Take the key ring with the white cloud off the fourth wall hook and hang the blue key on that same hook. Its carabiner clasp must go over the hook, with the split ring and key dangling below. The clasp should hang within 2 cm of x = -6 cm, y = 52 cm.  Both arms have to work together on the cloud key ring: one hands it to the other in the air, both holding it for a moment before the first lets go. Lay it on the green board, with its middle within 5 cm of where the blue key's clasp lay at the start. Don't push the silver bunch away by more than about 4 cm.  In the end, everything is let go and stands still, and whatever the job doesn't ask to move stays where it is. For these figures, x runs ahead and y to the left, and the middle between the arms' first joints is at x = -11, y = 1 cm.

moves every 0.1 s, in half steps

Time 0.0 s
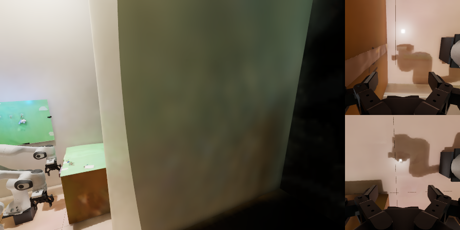C513 R240756530499600498408498460085e133671483 L183754645502600499411501454085e075674592

L492454500510504508500
L483408499516506515500
L475366499526508523500
L472344499528508525500
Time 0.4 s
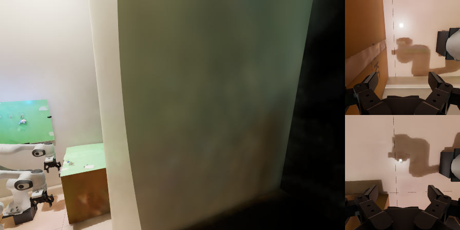C513 R240756530499600498408498460085e133671483 L182742645496600507409499458085e074675591

L467340500531508528500
L466344501530506530500
L462348505531506531500
L459350508531508531500
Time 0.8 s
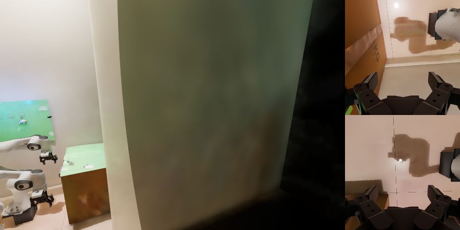C513 R240756530499600498408498460085e133671483 L176719644486596523408495462085e075675589

L451354512531508534500
L447354513531510537500
L438358518531510537500
L434360519532510538500
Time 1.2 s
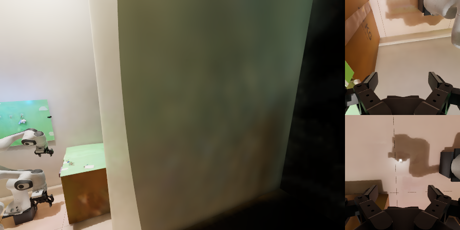C513 R240756530499600498408498460085e133671483 L168697646474587541407488466085e076675588

L424364520532510538500
L417368521532510538500
L411370521532512538495
L406372518534512537495
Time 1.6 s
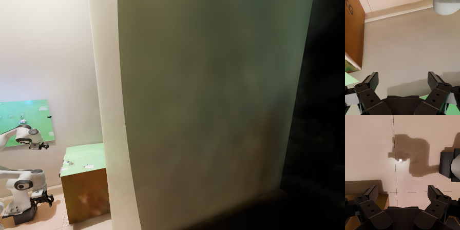C513 R240756530499600498408498460085e133671483 L156677650463573558408478468082e076675587

L401374516534512537495
L399376513534510537500
L397378512532512536500
L397380512532512536500
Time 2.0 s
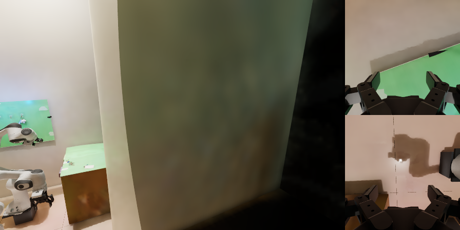C513 R240756530499600498408498460085e133671483 L142658653456554572410469469078e071679585

L397380512532512536500
L397384512534512537500
L399388516534512537496
L403392523535514536500
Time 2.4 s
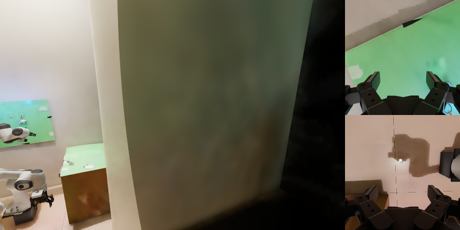C513 R240756530499600498408498460085e133671483 L127638655453532582415460467076e064685584

L404394528535514536494
L405394529535514536500
L406400542531514534500
L408406556530514533500
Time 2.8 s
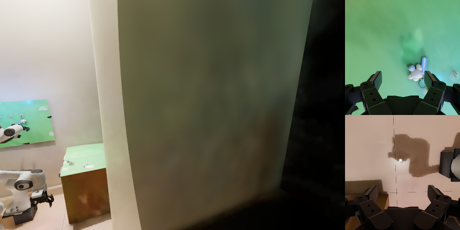C513 R240756530499600498408498460085e133671483 L112619659455510589419453464072e056692586

L437442546519510524500
L467476532511506515500
L494498514505504512500
L506500503505502509500
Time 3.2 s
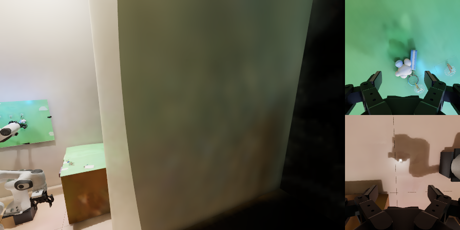C513 R240756530499600498408498460085e133671483 L106614664458503591420451465072e051697588

L507500502504500507500
L503500500504500507500
hold
hold
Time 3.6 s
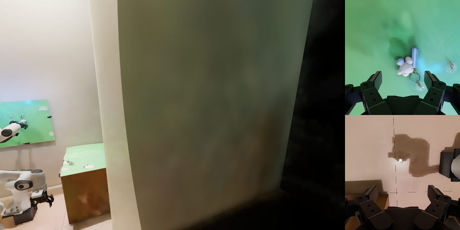C513 R240756530499600498408498460085e133671483 L107614664458500591422449464072e051697588

L496502498
L497500500
hold
hold
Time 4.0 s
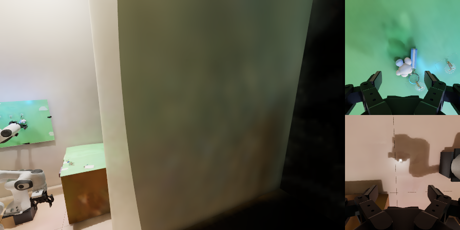C513 R240756530499600498408498460085e133671483 L106614664458500591422449464072e050698588

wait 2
L488496519500500497500
L479492533502500496500
L471490542500500494500
L471492540500500494500
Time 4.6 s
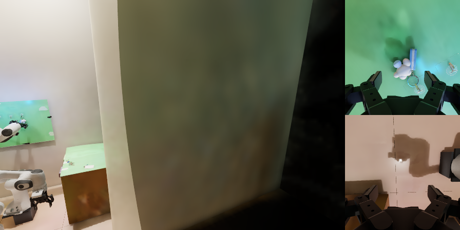C513 R240756530499600498408498460085e133671483 L104613668457499590422449463072e049698588

L477494534500500494493
L483494526502502496493
L488494522502502496495
L489496521
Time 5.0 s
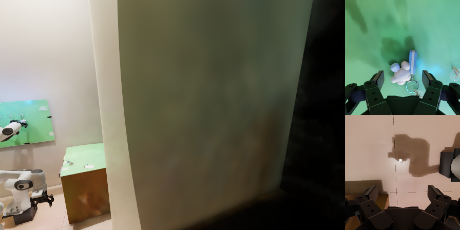C513 R240756530499600498408498460085e133671483 L101613672458499591422450463065e049699589

L489498521
L489498521
L489498521
L491498517
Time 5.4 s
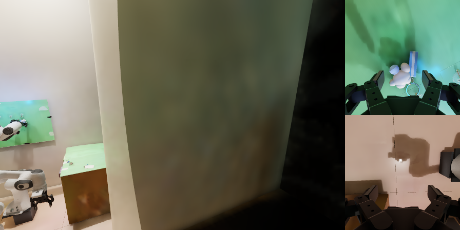C513 R240756530499600498408498460085e133671483 L100613674458499591421450463064e048699590

L494498511
L497498506
L497498503
hold
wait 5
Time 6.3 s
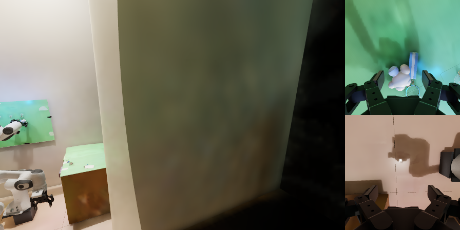C513 R240756530499600498408498460085e133671483 L099613675458500591421451463064e048700590

hold
L500498500499500499460
L500498500499500499460
L501500501499500499460
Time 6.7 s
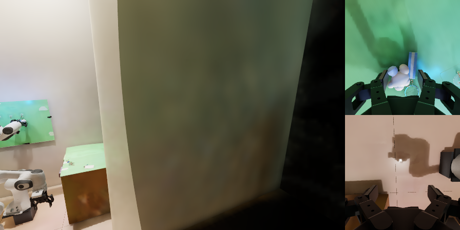C513 R240756530499600498408498460085e133671483 L099612675458500591421451463047e048700590

L503500500499500499460
L503502500499498499460
L503502500500498500460
L503502500500498500460
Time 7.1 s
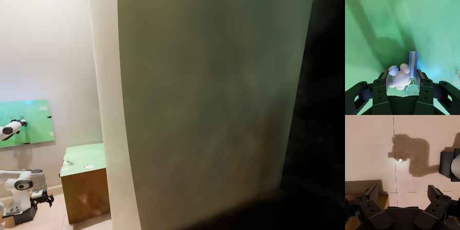C513 R240756530499600498408498460085e133671483 L099612675458500591421451463044e048700591

hold
hold
hold
hold
L499488499
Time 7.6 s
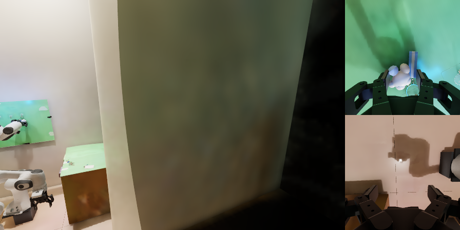C513 R240756530499600498408498460085e133671483 L099612676458500591421451463044e048699591

L497474500
L496466498
L497460497
L496470496
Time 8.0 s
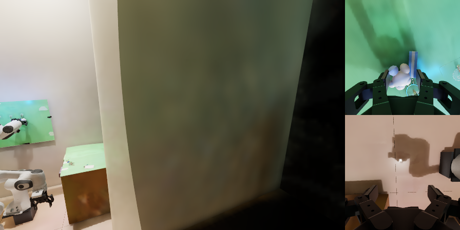C513 R240756530499600498408498460085e133671483 L100609676458500591420453463044e049697591

L496478493
L496486490
L496492487
L497494481
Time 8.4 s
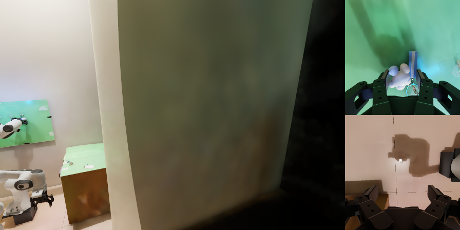C513 R240756530499600498408498460085e133671483 L101607676458500591420453463044e050696591

L498494474
L503494465
L508494455
L517496439
L523496428
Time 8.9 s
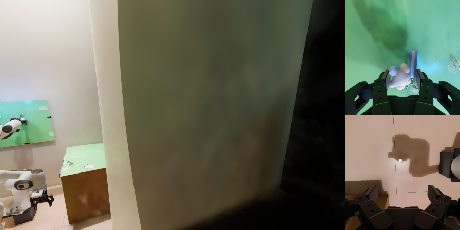C513 R240756530499600498408498460085e133671483 L103607671459499591420453463044e051695590

L534510421487496498490
L544520420478494490490
L553524422472494487490
L541514444479494489490
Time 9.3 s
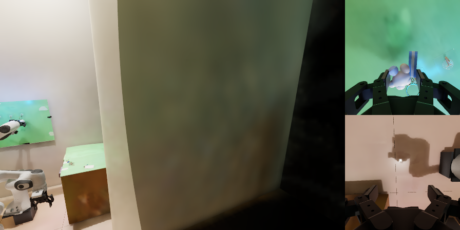C513 R240756530499600498408498460085e133671483 L109610660458507591419453466044e056692586

L542530460474492486490
L544550471467492479490
L535550476468494480490
L539556475467492479490
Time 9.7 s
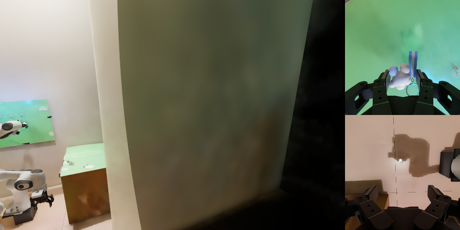C513 R240756530499600498408498460085e133671483 L116617658457523587415455471044e063686584

L542564472464492478490
L535554473470494482490
L540558472468492480490
L542564472464492478490
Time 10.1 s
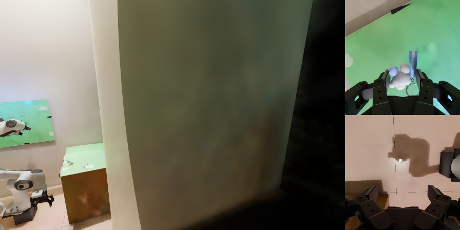C513 R240756530499600498408498460085e133671483 L123627656458541581412460475044e068681584

L535554473468494480490
L540556472468494480490
L541562471464494478490
L534554472468494480490
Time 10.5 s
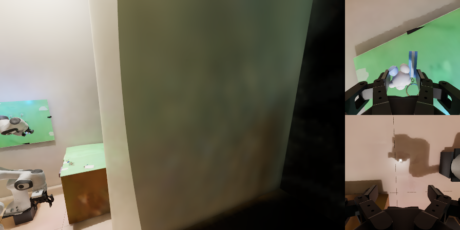C513 R240756530499600498408498460085e133671483 L130637654462558572409465479044e073678585

L537556475466494480490
L541562477464494478490
L534554478468494480490
L537556478466494480490
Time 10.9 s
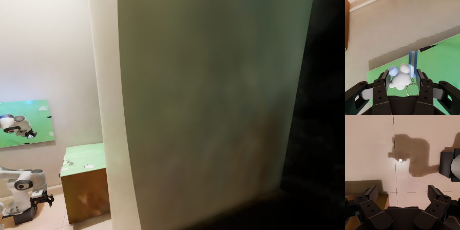C513 R240756530499600498408498460085e133671483 L136646652466572561406472481044e077675587

L541562474463494480490
L531550475468494483490
L537552472466494480490
L543556467461494478490
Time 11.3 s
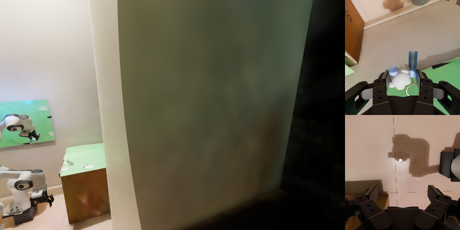C513 R240756530499600498408498460085e133671483 L143655650473584546404479483044e079673589

L533542470468496483490
L537542469467494481490
L547546466463494480490
L557552459456494475490
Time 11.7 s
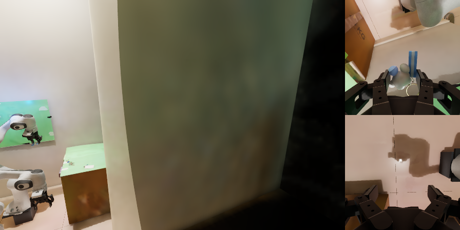C513 R240756530499600498408498460085e133671483 L150663646480594529403485483044e081672590

L564552461453494475490
R497470508513500505500 L564546464456494475490
R494442514522500510500 L563542465459494475490
R491430517526498511500 L551534470466496480490
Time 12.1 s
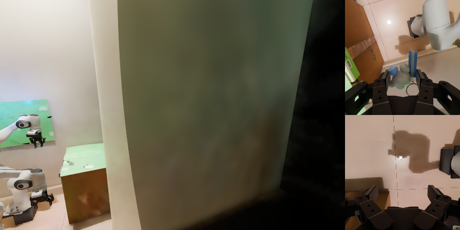C513 R241752531497600503408499461085e133671483 L159670641490599505402491481044e083670593

R486414518532496514492 L550532466467496481490
R483408520536496516492 L551530461466496480490
R483418520533496513493 L546526464470496482490
R482416522535494514495 L547526463468496480490
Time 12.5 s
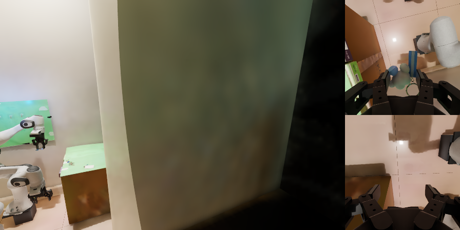C513 R240740534491598519408499461076e133671480 L167674637498599488402496479044e084669595

R480412523536494516495 L550524460466496480490
R482422522532494514500 L546520461470496482490
R483416523535494514500 L549520459467496481490
R482412525536494516500 L553518454464494481490
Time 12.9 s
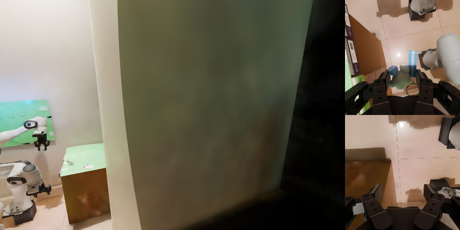C513 R238728537485593535408500461071e134672477 L174677632506596471403499477044e085669596

R485422522532494514500 L546514458468496483490
R485418525535494514492 L549512456465496483490
R486414529536494516492 L553510452464494481490
R487428528532494514494 L546508456468496483490
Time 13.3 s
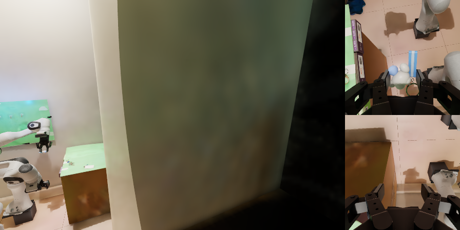C513 R236715540479584550408501461064e135672474 L182678627514588455404501474044e085669597

R489424532533494516500 L549506453465496483490
R487422536536494516500 L552502447461494481490
R489434532529494514500 L545500454467496484490
R488430535532494514492 L548500449464496484490
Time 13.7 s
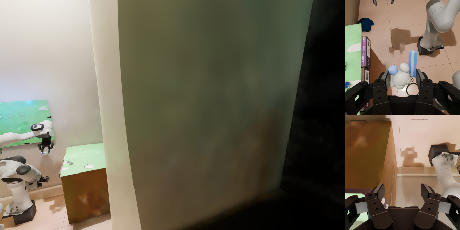C513 R234705545474574562408502460062e137672473 L189679621520578441404503470044e085668597

R487424542535494517492 L552496445463496483490
R488436535530494516494 L546494450467496484490
R488434540532496517500 L548494446464496484490
R485430546533496519500 L552492442460496482490
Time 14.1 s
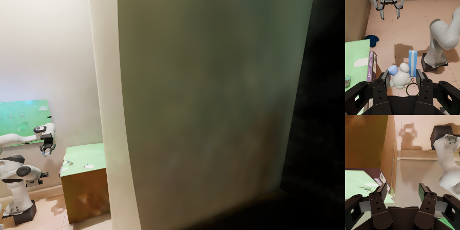C513 R233695551469560573409503459055e140671471 L197678616527565429406503467044e086668598

R485440540529496517500 L544492447467496484490
R484438545530496518491 L547494444465496486490
R483432550533498519491 L551490440461496484490
R485442543529498517494 L541490447465496486490
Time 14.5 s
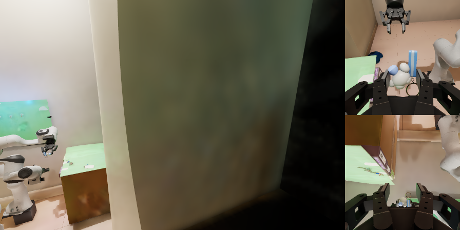C513 R231685558464545581409504458046e141671470 L205676609533548419407503464044e086668599

R485440549530498518496 L545492443465496486490
R485438554533500519500 L550492442461496484490
R489450548529500517500 L541492447468496486490
R489452550529502517500 L544496444468496486490
